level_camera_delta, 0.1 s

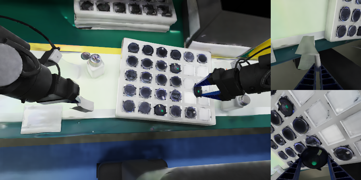R 370 595 194, -39 91 12, 71 38 -60, 48. L -70 557 124, 47 88 2, 88 -47 5, 8. Camera 739, 19 94 28, 98 -19 0

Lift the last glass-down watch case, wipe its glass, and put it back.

R526510498495507484483 L480511482499501517492
